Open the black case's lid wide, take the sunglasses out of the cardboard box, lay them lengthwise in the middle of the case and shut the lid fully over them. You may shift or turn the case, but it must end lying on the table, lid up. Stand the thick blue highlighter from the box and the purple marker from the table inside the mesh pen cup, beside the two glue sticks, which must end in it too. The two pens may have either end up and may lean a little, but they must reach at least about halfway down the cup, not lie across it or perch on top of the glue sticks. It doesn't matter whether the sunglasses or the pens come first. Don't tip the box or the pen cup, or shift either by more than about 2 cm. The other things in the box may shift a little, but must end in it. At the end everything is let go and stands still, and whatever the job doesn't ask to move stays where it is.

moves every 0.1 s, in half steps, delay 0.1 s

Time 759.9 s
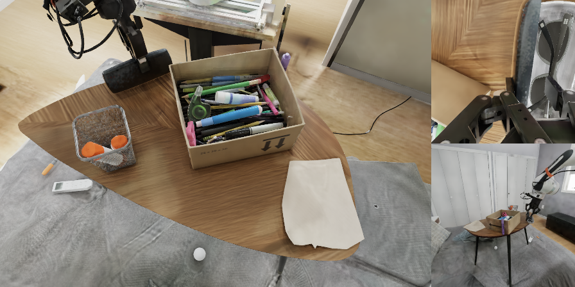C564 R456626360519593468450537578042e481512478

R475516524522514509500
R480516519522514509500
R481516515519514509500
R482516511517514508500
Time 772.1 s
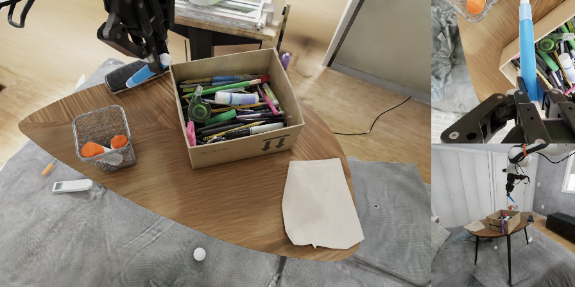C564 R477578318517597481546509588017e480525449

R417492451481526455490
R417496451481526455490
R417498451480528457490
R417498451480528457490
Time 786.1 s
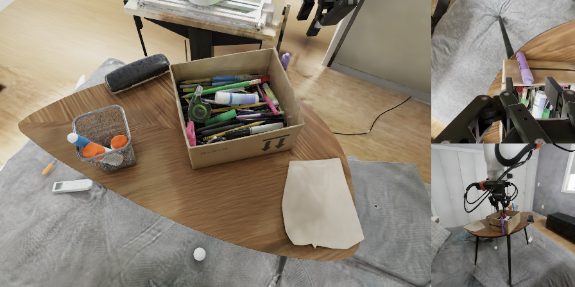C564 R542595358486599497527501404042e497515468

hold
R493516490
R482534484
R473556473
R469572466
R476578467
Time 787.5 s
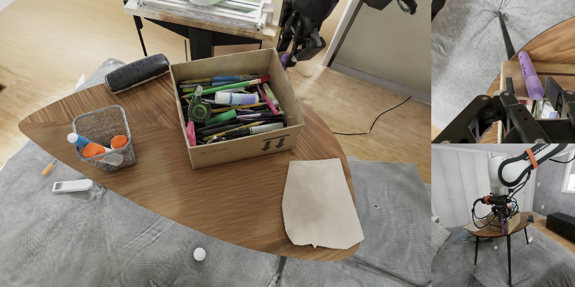C564 R536613355486599498527501404042e496517463

R504506487
R502506489497500500460
R503506491500500500460
R503504494500500500462
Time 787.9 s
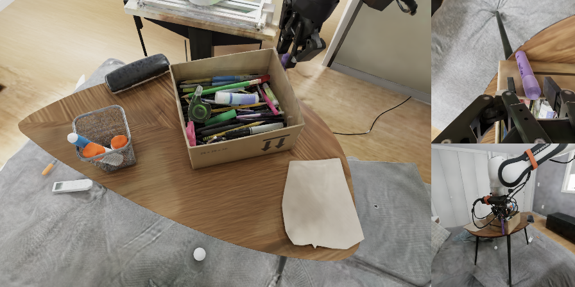C564 R536613354486599496527500404034e496517463

R504502496500500500471
R504498496500500500481
R504498498500500500483
R503498497500500500483
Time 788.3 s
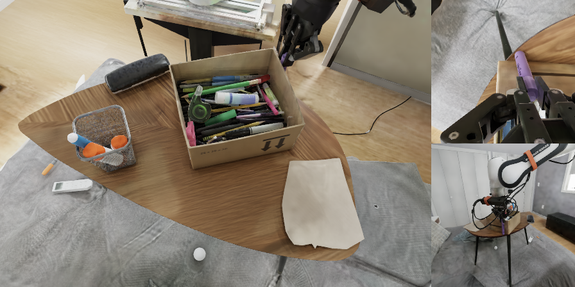C564 R536614354486599496528500404017e496517462

R503498497500502500483
hold
hold
hold
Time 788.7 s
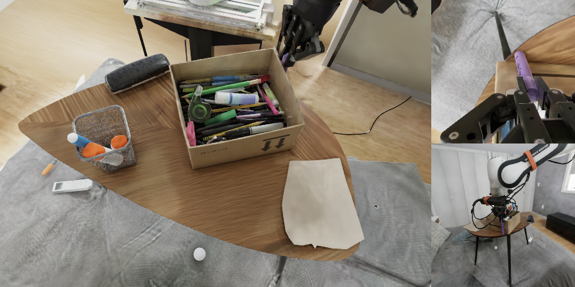C564 R536614353487599496528500404017e496518462

hold
R503478506
R507456507
R513418509
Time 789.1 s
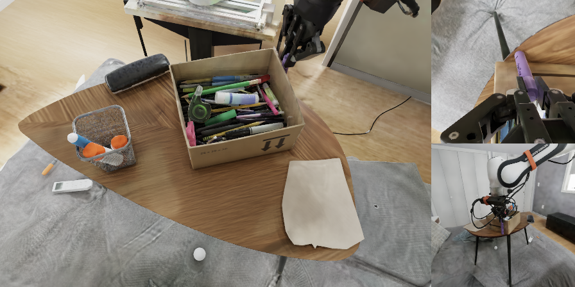C564 R537613353487599496527500404017e496518462

R517388513
R522362518
R525348520
R526342522504498498490
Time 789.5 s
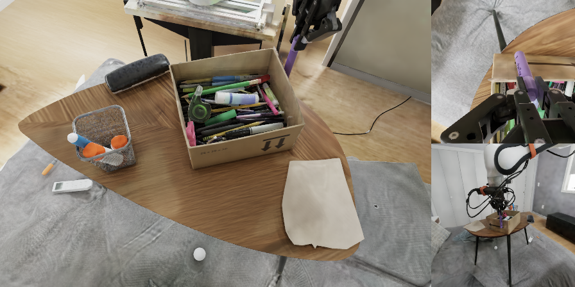C564 R539598352485599495527499404017e497517464

R525342520504496498490
R492386506504486498490
R460428490504476498490
R433464481504470498490
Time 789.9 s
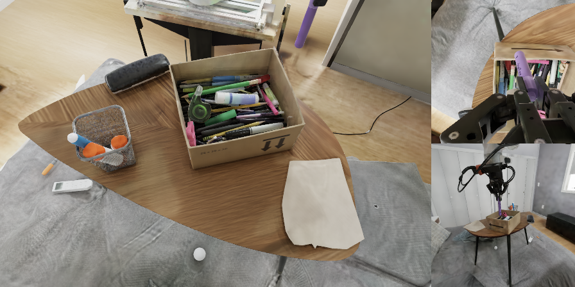C564 R540576353484599494528498404017e498516465

R414488475504466501490
R407498477504466501490
R410500477501464501490
R436500484500470500490
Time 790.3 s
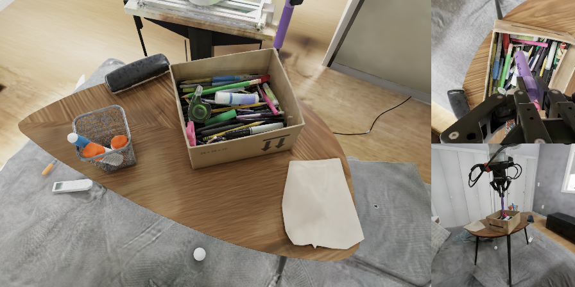C564 R527573348484598493541500409017e495516465

R437502485497470500490
R433504484497468500490
R421506482499464501490
R435504491499472501490
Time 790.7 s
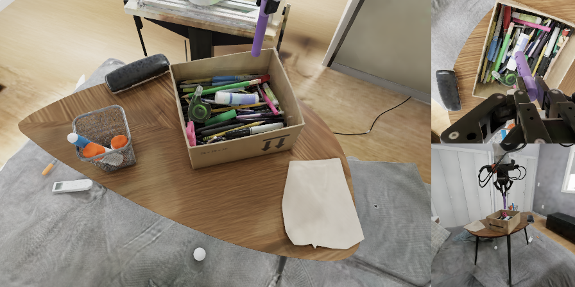C564 R517574343484598491552500415017e493516464

R432504488499470501490
R430504487496468502490
R420504483496464502490
R435504491497472500490
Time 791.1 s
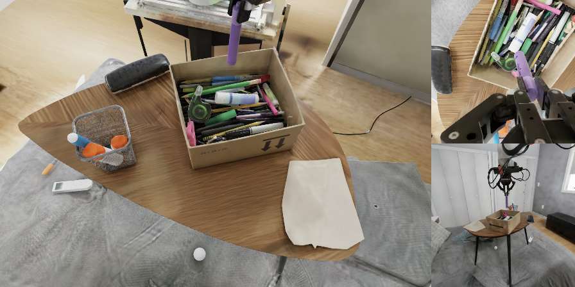C564 R506574339484598488562501422017e490516464

R432506491499472501490
R432506488499468501490
R424508482497464500490
R441508487497472500490
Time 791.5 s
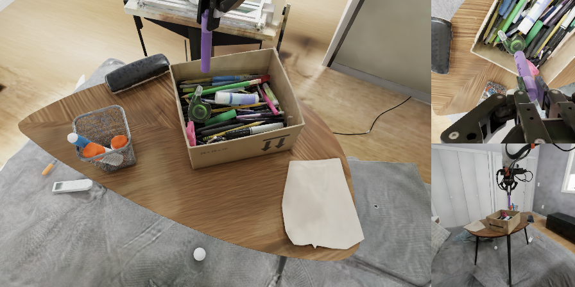C564 R494575335484598486572501430017e488516464

R439512484497472500490
R438514481499468499490
R428516474499466499490
R445514479497472497490
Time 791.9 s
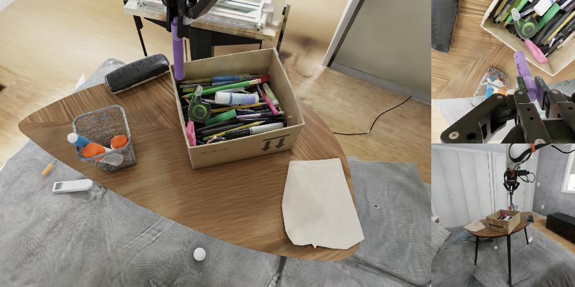C564 R483576332484597483579503439017e486516464

R441514475497472497490
R440514474497468497490
R431514469499464499490
R445510474499472499490
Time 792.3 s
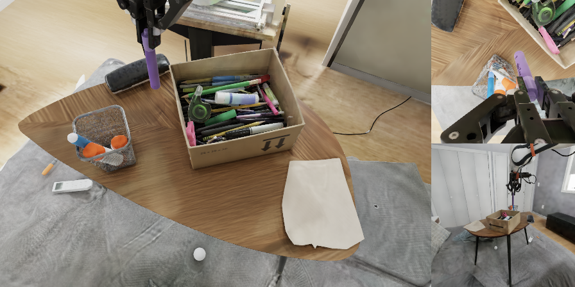C564 R472578329485597481586503449017e483517462

R444508470497472497490
R451506468496472499490
R451504468496472499490
R455504472497474497490
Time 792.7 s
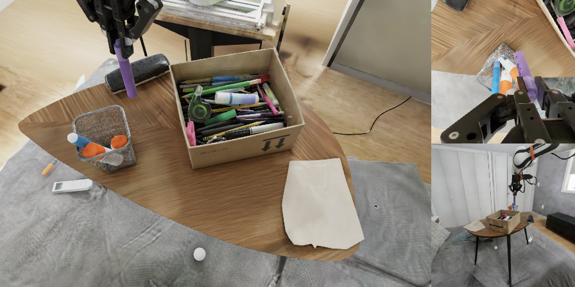C564 R462580325486597479591504459017e480519459

R465504476497478497490
R472502477497480497490
R481500480497484497490
R485500481497484497490
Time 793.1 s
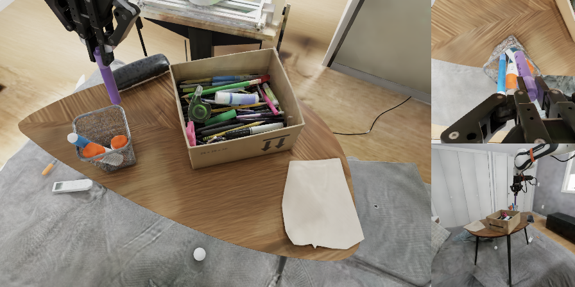C564 R455581323488597478594505467017e477520457

R487498482497486497490
R487498485497486497490
R487500485497486497490
R487500485497486497490
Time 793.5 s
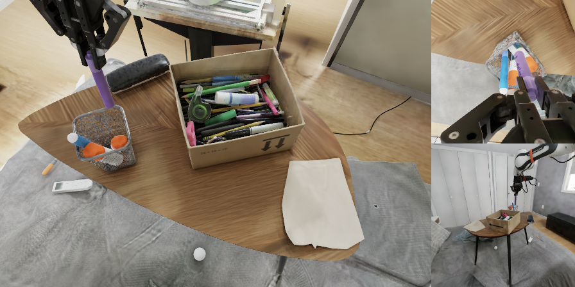C564 R452581322488597477595505470017e476521456

R491498486497488497490
R497498489496490496490
R501496490496492496490
R504496493497492497490
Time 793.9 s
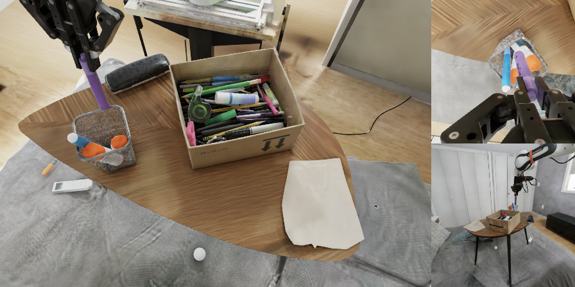C564 R450582321489597477596505472017e475522455

R504496493497494497490
R504498493497494497490
R503498494497494497490
R503498497
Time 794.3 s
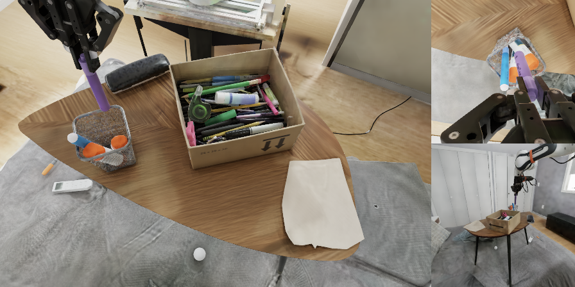C564 R451581320490597476597503474017e475522455

hold
hold
hold
hold
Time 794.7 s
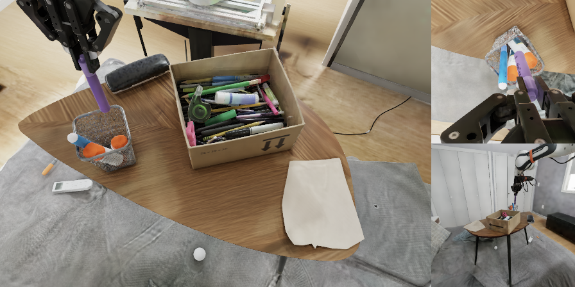C564 R451581320491596475597503476017e475522455

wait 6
R500522500
R501544499501502501490
R501570499
R500588500
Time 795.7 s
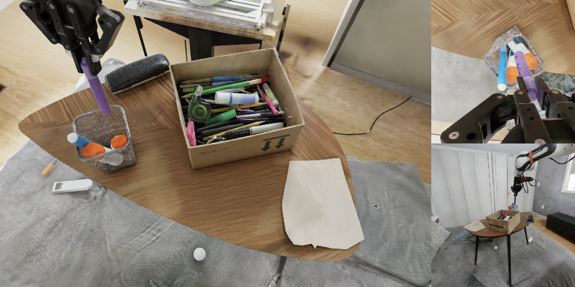C564 R451583319491596475597503476017e475522455

R500588500
R500582503
R499566504
R499556504
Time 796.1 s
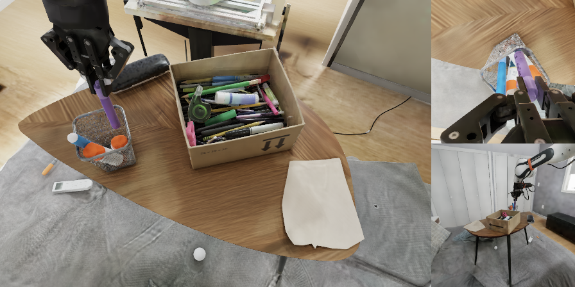C564 R451596319492597476597502477017e475523453

R499548504
R499546504
R499532504
R500520503
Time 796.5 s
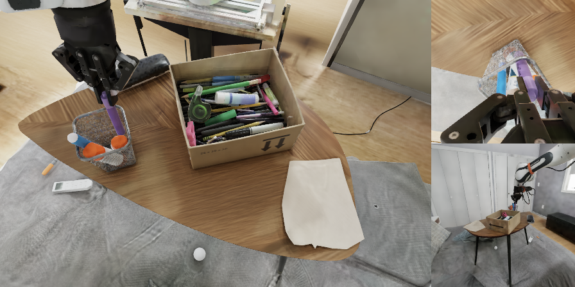C564 R451603319492597476597502477017e474523453

R499510501
R499506501
R499506501500504503518
R499506501500504503518
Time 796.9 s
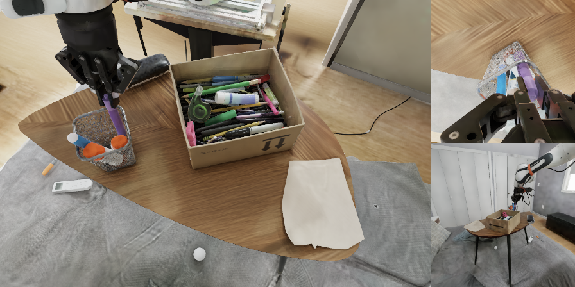C564 R451604319492597476597502477017e474523453

R499504501500504503518
R499504501500502503511
hold
hold
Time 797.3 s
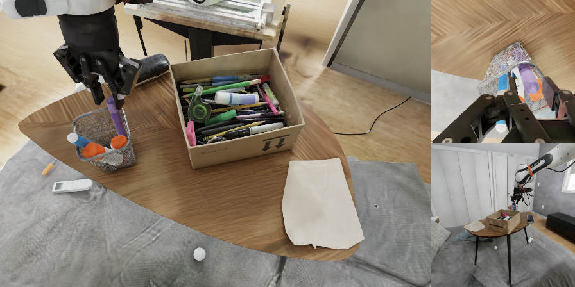C564 R451605319491597476597503475035e475523453

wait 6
R500474500
R500448503
R500408503500500500534
R502378507503500500534
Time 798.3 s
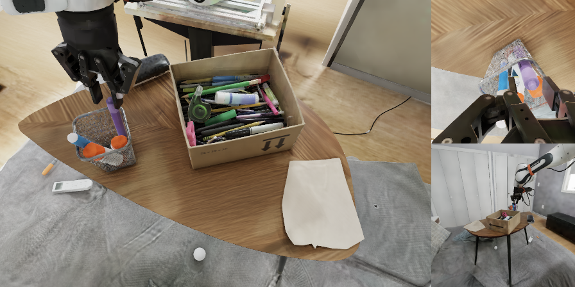C564 R451602319490596475597503475037e475523453

R505378507504500498531
R507390507504500498522
R509432503506498497513
R510468501504498496500
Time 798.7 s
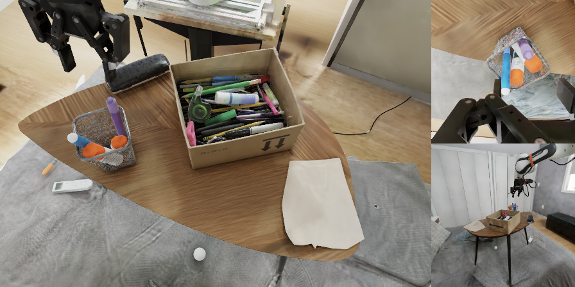C564 R450585320488596474596505474068e476521456

R508494500504498496500
R508502500504498496500
R507504501504498496500
R507504501504498496500
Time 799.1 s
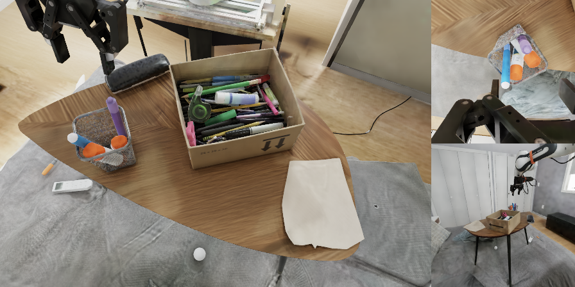C564 R450582320488596474596505474070e476521456

R507502498504498496500
R507500495
R505498494
R503498494
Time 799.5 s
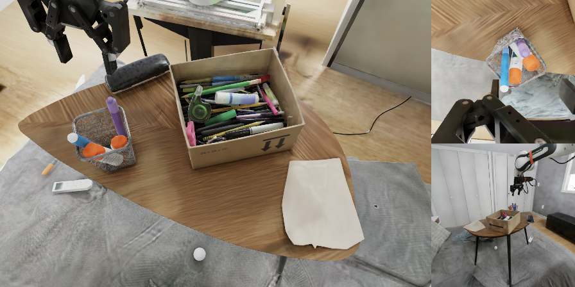C564 R451582320489596476596504473070e476522455

hold
hold
hold
hold
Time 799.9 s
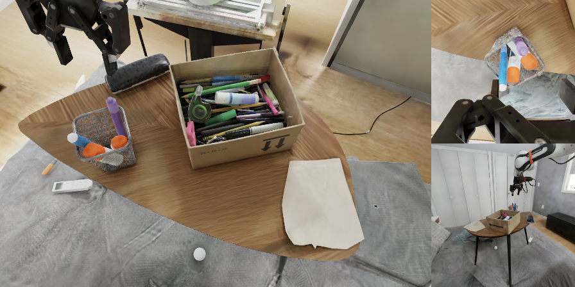C564 R451582319490597476597503474070e476522454

hold
hold
hold
hold
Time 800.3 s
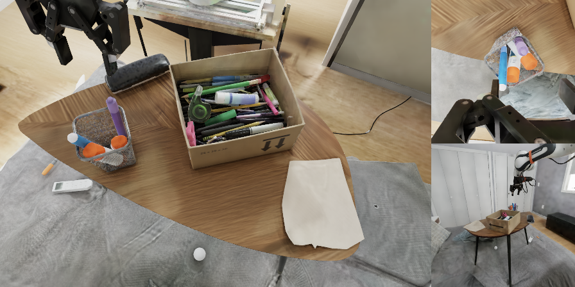C564 R451582319490597476597503475070e476522454

hold
hold
hold
hold
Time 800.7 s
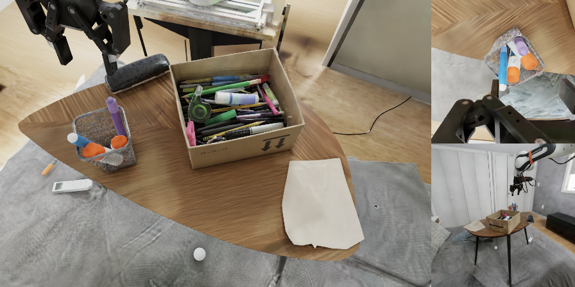C564 R451582319490597476597503475070e476522454

hold
hold
hold
hold
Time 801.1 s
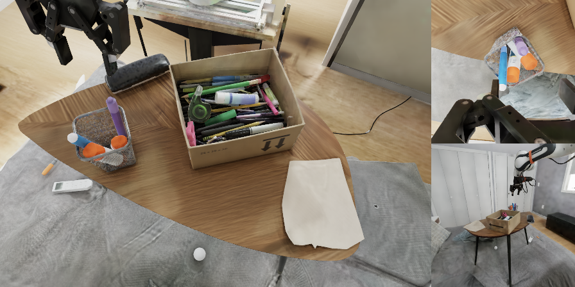C564 R451582319490597476597503475070e476522454

done
